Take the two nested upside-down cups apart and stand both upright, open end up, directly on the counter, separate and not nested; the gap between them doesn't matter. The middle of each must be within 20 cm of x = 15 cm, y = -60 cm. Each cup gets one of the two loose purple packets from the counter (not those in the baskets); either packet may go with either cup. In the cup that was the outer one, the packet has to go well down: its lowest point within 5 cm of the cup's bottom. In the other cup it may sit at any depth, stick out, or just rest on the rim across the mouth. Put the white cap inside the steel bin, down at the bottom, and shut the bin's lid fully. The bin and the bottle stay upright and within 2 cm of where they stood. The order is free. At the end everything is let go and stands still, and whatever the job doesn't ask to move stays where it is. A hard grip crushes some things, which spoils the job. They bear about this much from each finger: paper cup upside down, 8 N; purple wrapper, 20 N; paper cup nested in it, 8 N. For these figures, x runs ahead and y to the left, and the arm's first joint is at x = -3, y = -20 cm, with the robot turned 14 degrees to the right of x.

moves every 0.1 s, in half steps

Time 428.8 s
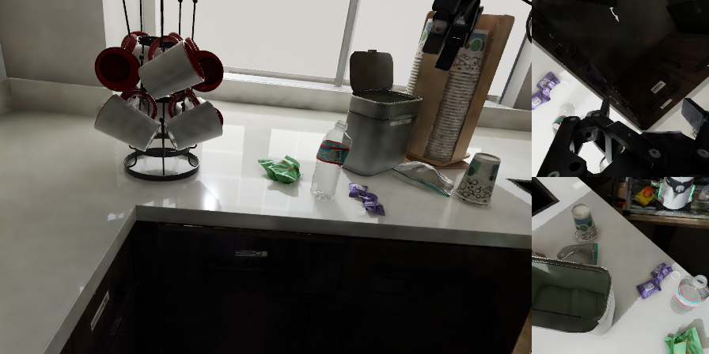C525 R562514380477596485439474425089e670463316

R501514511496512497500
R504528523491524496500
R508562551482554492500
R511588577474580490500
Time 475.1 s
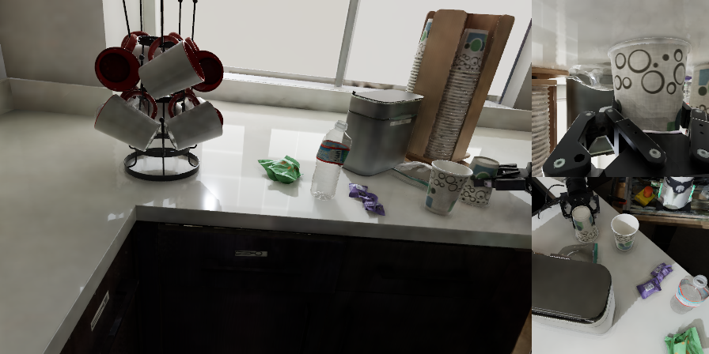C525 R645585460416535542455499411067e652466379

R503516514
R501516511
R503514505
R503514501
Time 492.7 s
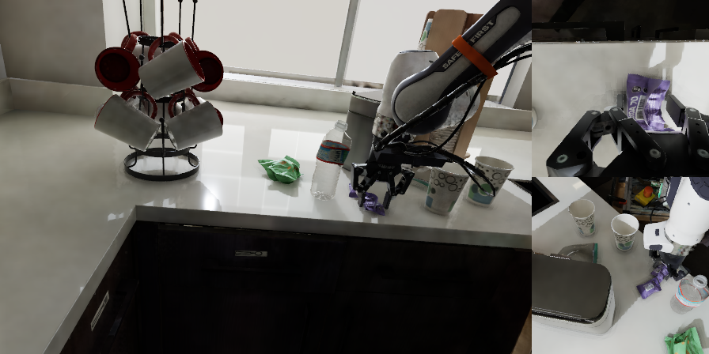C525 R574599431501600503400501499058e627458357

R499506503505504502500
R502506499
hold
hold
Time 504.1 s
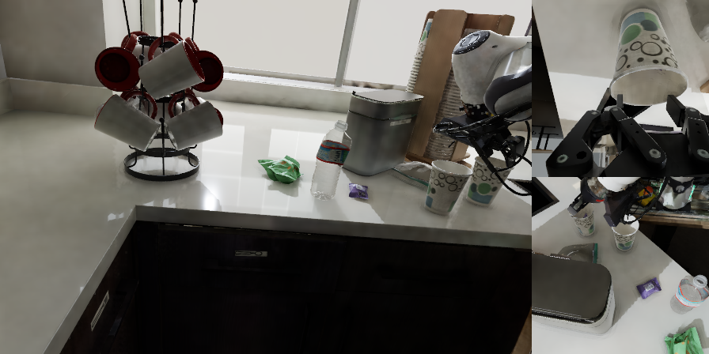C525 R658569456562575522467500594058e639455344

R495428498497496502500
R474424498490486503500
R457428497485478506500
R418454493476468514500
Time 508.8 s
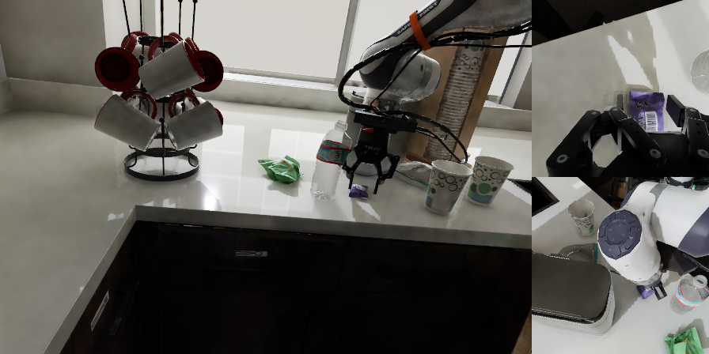C525 R570596443491593464404501527058e622467377

R491532500
R490522503
R490518503
R492518502
R492518502
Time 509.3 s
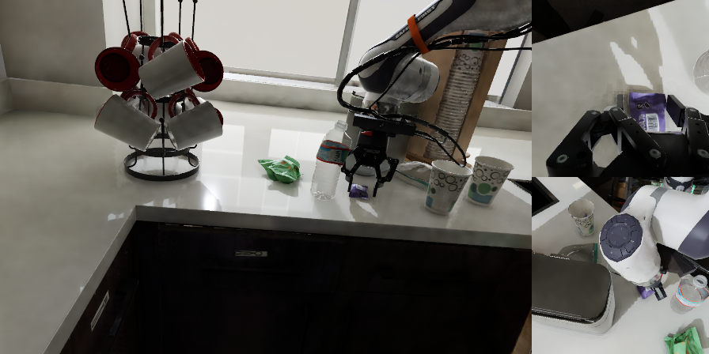C525 R570598443491593465404501527058e622468378

R492518502
R494516501
R497510502
R499506503
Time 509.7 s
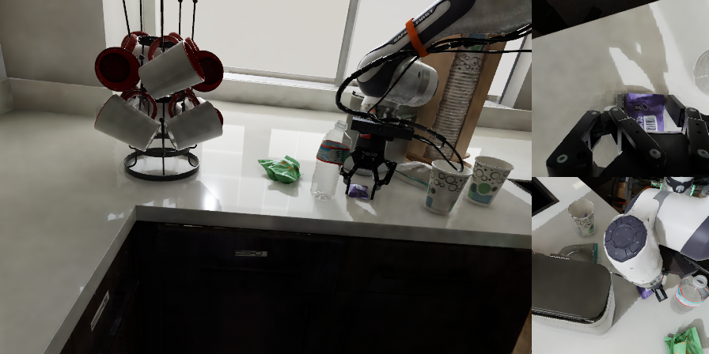C525 R569599443491594467404500527058e622468378

R501502502
hold
R501502502500502500488
R501502502500502500488
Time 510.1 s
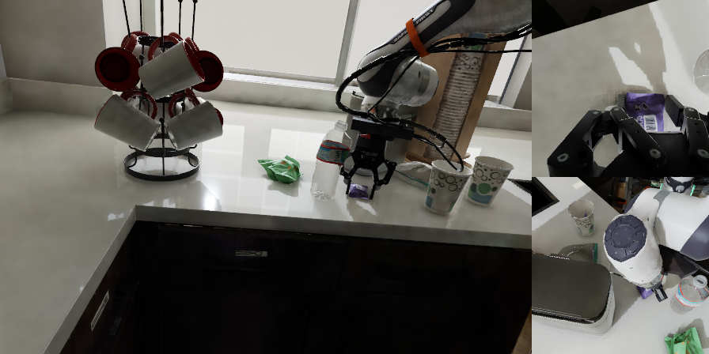C525 R569599443490594467404500527051e622468378

R501502502500502500490
R499506498
R499506498
R499506498
R499506498
R499506498
R499506498
R499506498
R499496498
R501488497
R502464499
R504442500
R505418502
R508398502
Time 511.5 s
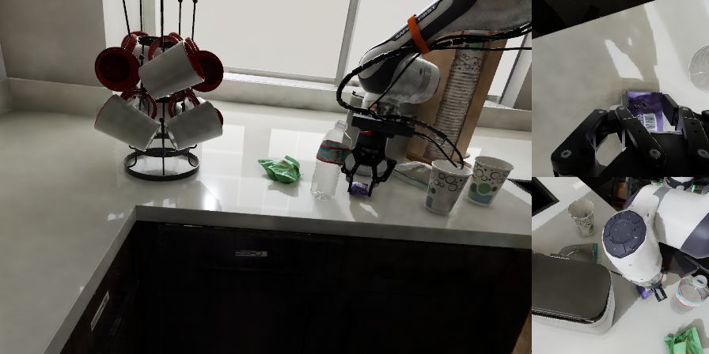C525 R569597444490594468404499528047e622467377

R511398499
R511406496
R512430493
R512448493
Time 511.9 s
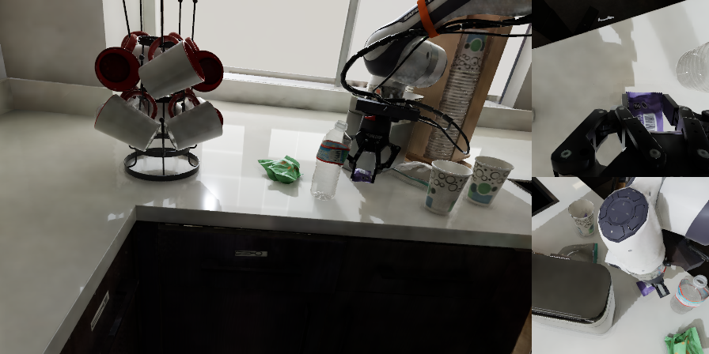C525 R569588444489594469404498529047e624464373

R510460494
R510466492
R510466492
R510466492
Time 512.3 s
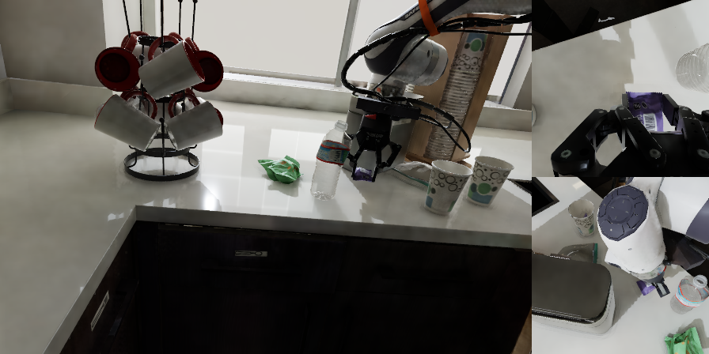C525 R569587444489594468404499529047e624464372

R509468495
R507476496
R507486496
R505498497
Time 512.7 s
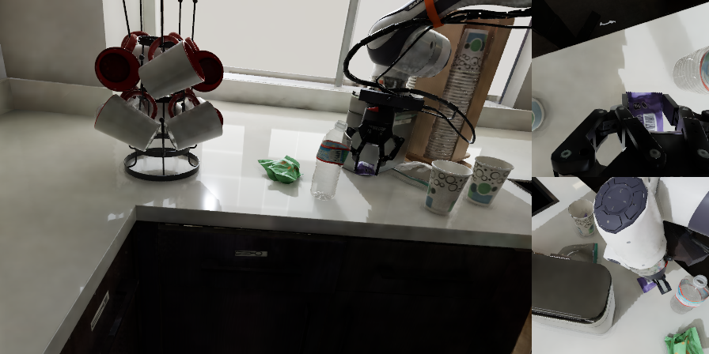C525 R570583444489594467404499528047e625463371

R504504500
R503506501
R503506501
R500506500
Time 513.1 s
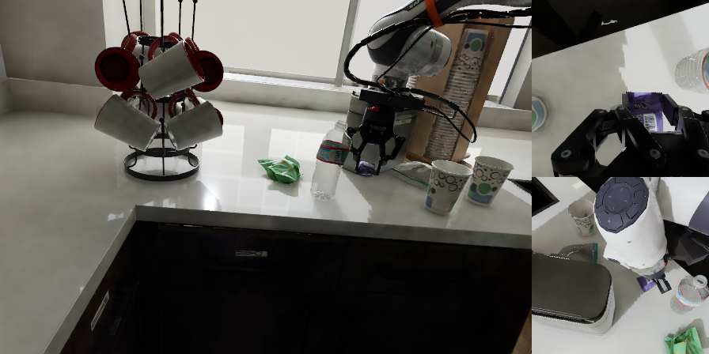C525 R570583444490594467404500528047e625463371

R500506500
R500506500
R500506500
R500506500
R500504500
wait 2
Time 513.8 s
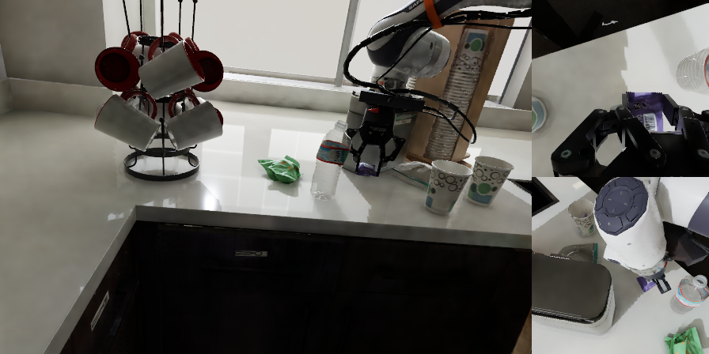C525 R570584443490594466404500528047e625463371

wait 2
R503482501498492497500
R507462501494486494500
R523420501484466488500
R539382504476450481500
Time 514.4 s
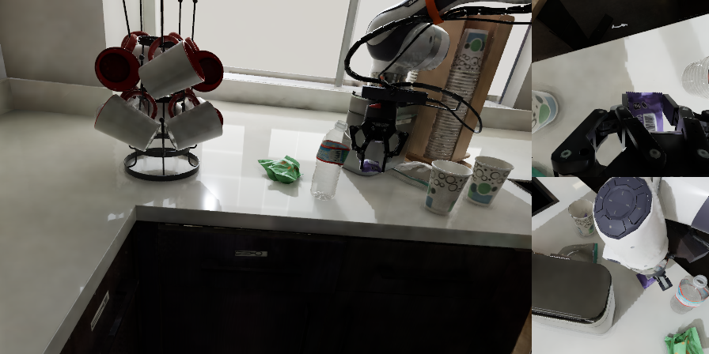C525 R574578442499592462402506520047e625464371

R559366508470430475500
R574370514467420473500
R581396514461412471500
R582418516456410470500
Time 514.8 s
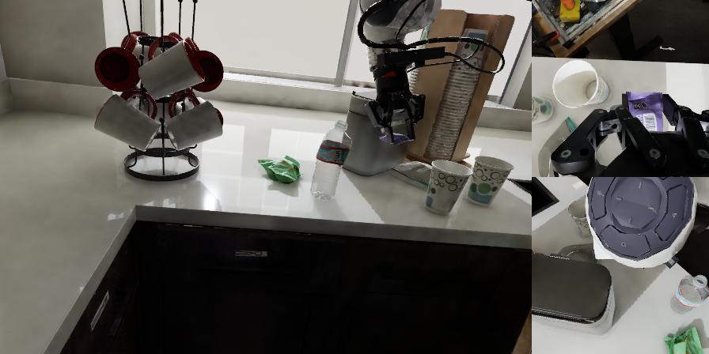C525 R587559441530584454405523479047e622465374

R576442513450410468500
R567454513446412468500
R554468511438414471500
R544474510433416471500
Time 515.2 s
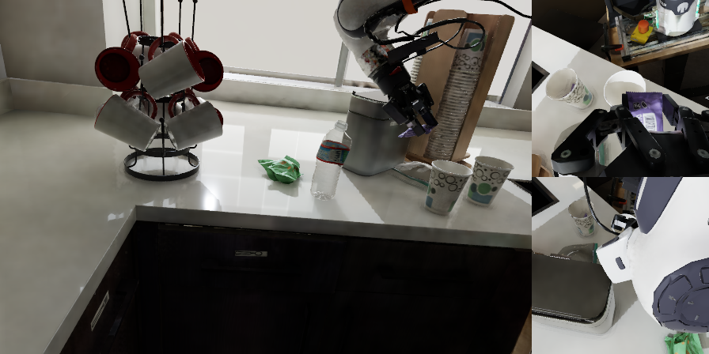C525 R600551442564563456429527435047e616471380

R530488509428424474500
R519500505425432473500
R507508505435448479500
R500512504446462484500
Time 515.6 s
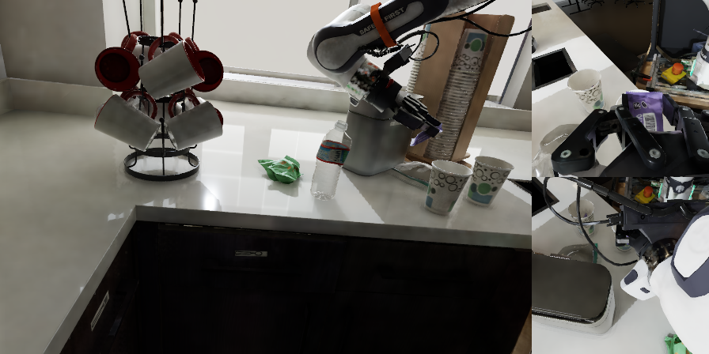C525 R604552442585539465458511410047e609476383

R496506505463478491500
R496498505476490497500
R494492506485496502500
R493490504490498503500
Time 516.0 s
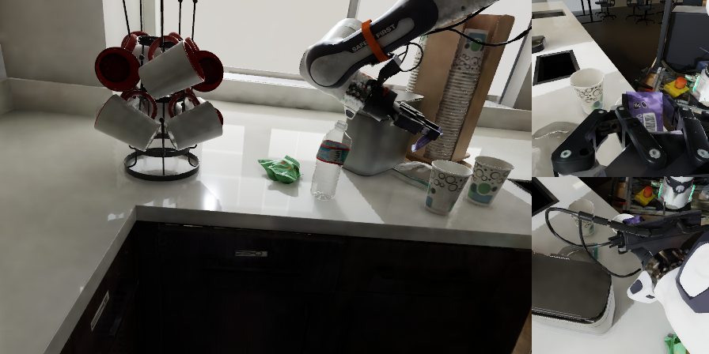C525 R605553442589532468465504407047e607479385

R493490504490498503500
R492492502490498503500
R494496501492500502500
R495500503
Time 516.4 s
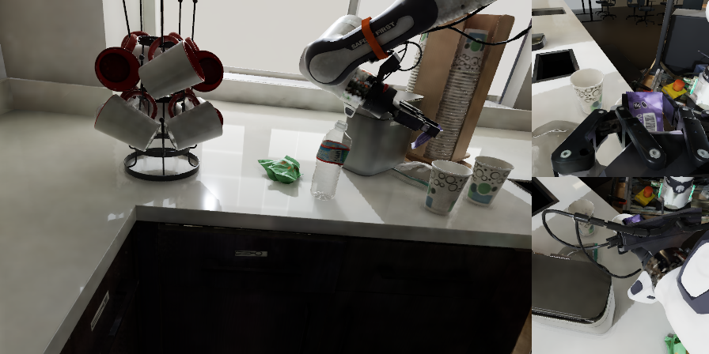C525 R604551443589532467465500406047e607479385

R497504502
R498504501
hold
hold
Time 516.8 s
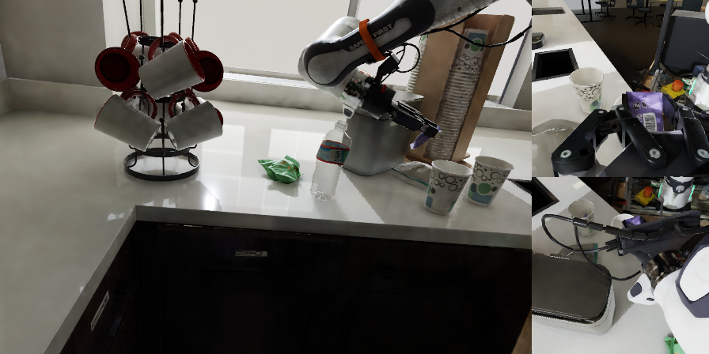C525 R604552443589532467465499406047e606480386

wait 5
R512500493
R524502489
R552504478
R577506466
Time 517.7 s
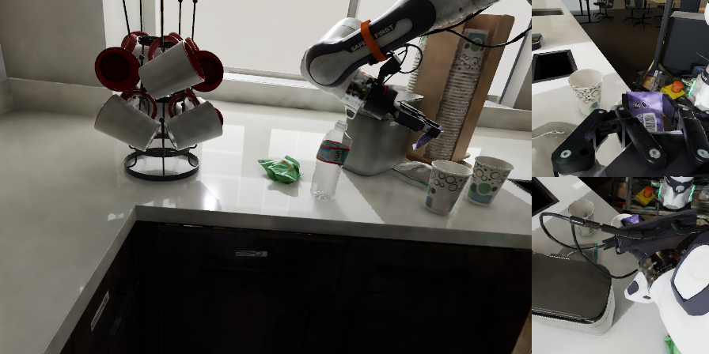C525 R606552442589530465464499407047e608479386

R598510459
R609514453505496504500
R596528458507494505500
R580538462507494505500
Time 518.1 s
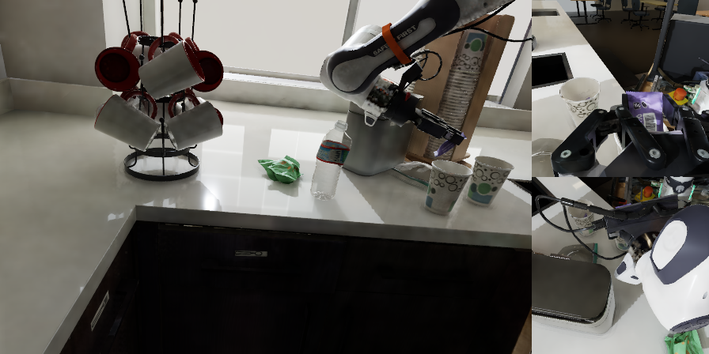C525 R618554438588530463463497407047e613474383

R553554473506494503500
R534568479508494502500
R522570486507494501500
R515568490507496501500
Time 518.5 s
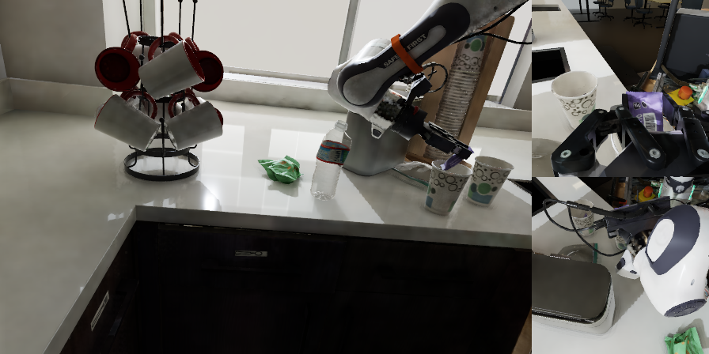C525 R623562436588531465464497407047e615473382

R510554494507498501500
R510544497507498501500
R509530500507500501500
R509522500507500501500
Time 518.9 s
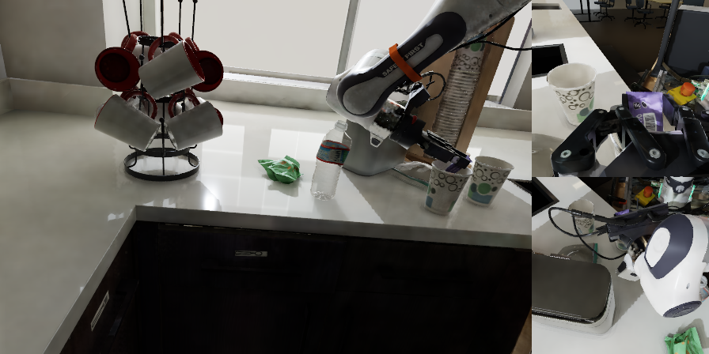C525 R623566435589530465465497407047e614474383

R509518500508500502500
R507516501508498502500
R506516499508498502500
R507510496505498502500
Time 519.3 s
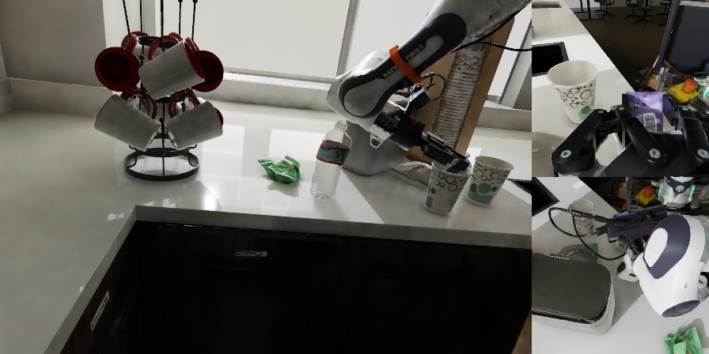C525 R623568436589532466465498406047e614474383

R506504494
R503498496
R501494497
R501492497
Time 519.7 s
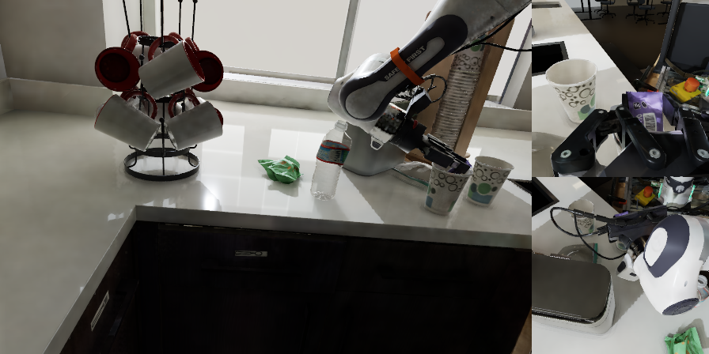C525 R624569435589532467465499406047e614473383

R500494500
hold
hold
hold
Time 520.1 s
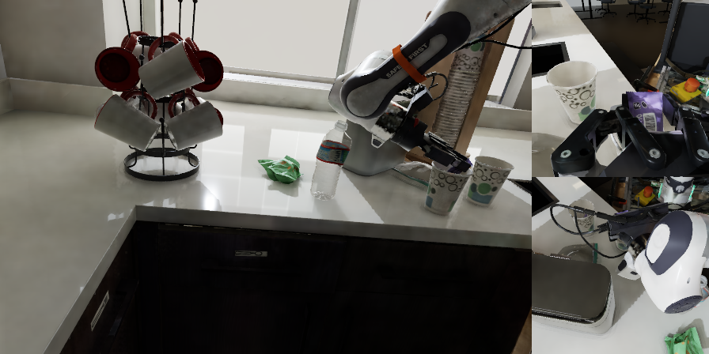C525 R624568435589533467465500406047e615473382

hold
hold
R501502502499500498512
R499502503499500498512
R499502503499500498510
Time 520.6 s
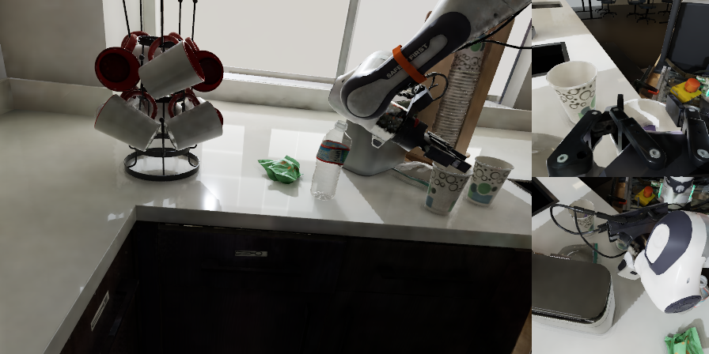C525 R624568435589533467465500406058e615473382

hold
hold
hold
hold
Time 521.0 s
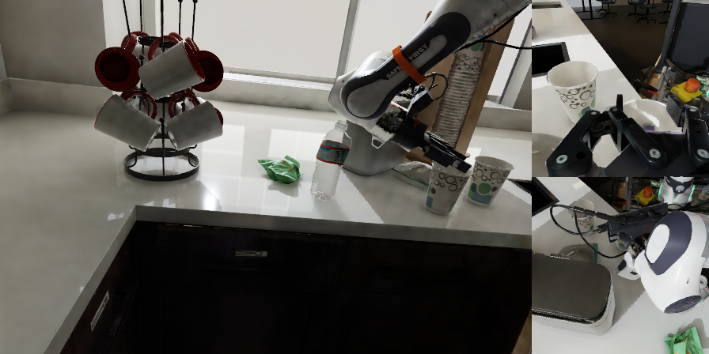C525 R624568435589532467466500406059e615473382

hold
hold
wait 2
R498484501
R498472501
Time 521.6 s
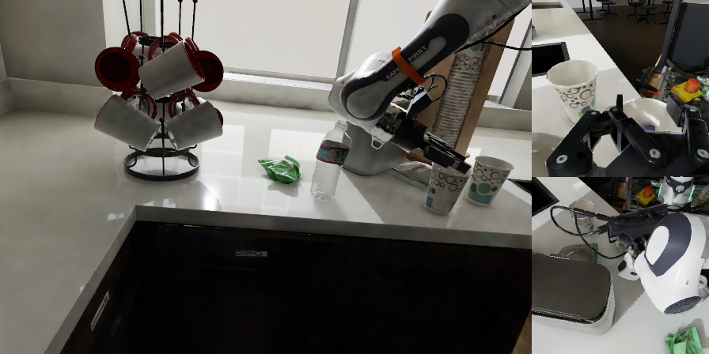C525 R624568435589532468466500406059e614473382

R496448500501502506530
R495426498504502511530
R486418496508500527528
R482420492513500543519
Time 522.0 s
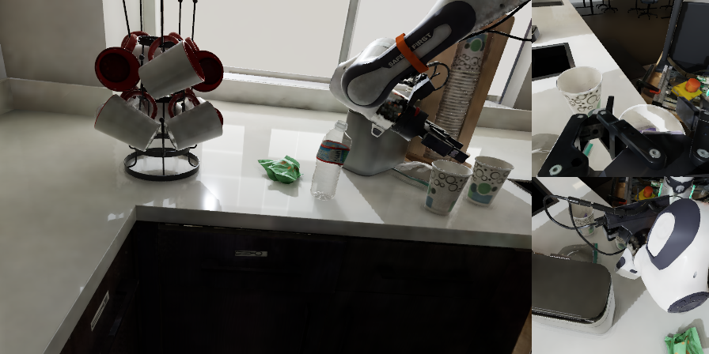C525 R622561437587537469466501406083e617470378

R475434489517502559510
R474450487522500568500
R478460485524500571500
R480466481524500571500
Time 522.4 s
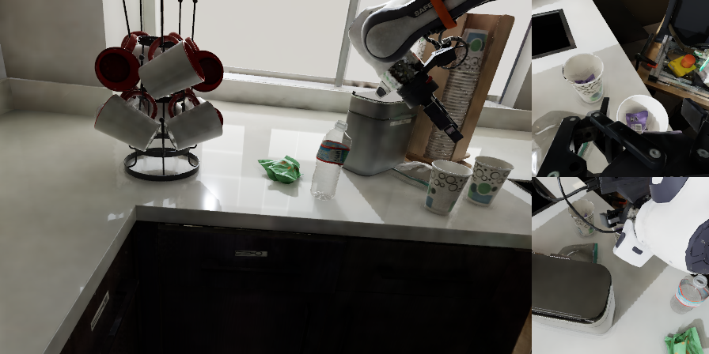C525 R616553439572565474465501406089e625461366

R479470479524498571500
R477472479524498571500
R477474479525498569500
R477476479524498567500
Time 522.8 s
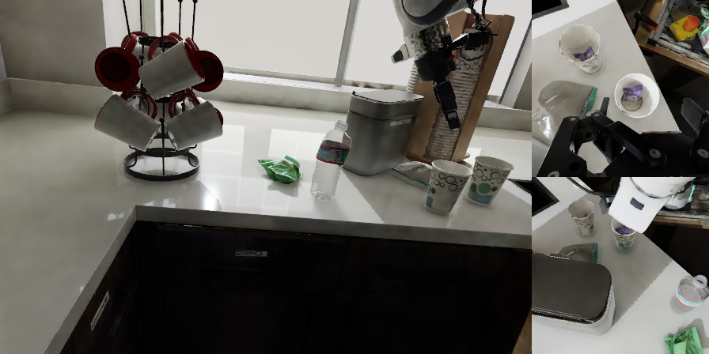C525 R612548440546587482464500407089e634456351

R481482478521498555500
R488488479517498543500
R493496479511498528500
R496504481506498519500
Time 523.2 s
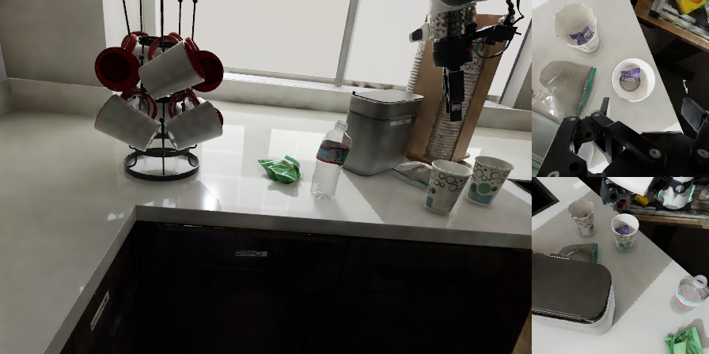C525 R610544439529595490464501407089e640454340

R497508486504498511500
R498510488502498508500
R499508489502498508500
R499506489502498508500
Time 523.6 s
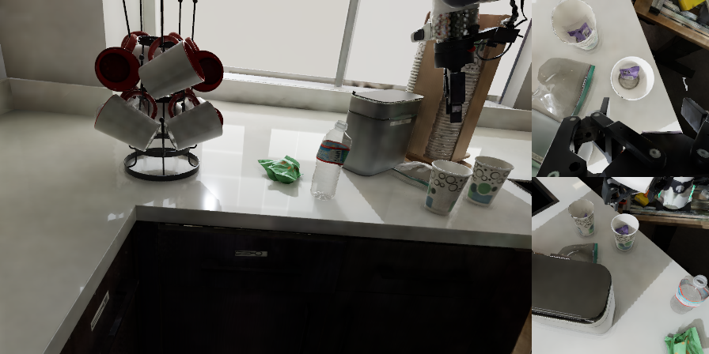C525 R609545438527596490465500406089e640454339

R500502491501500506500
R502500492
R502498495
hold
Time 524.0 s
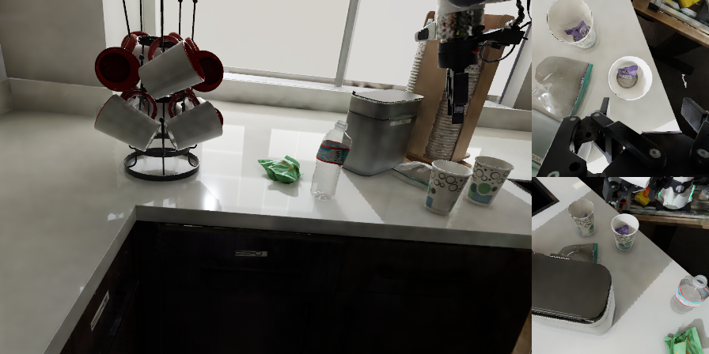C525 R610545437524597491465500406089e641454337

hold
hold
hold
hold
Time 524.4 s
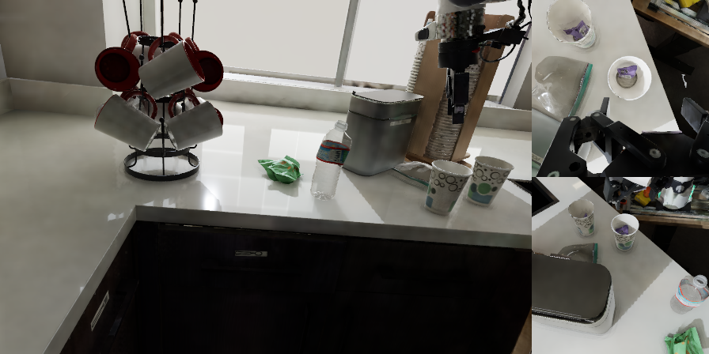C525 R610545437524597491465500406089e641454336

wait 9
R497498504
R497498504
R497496504
R497496504
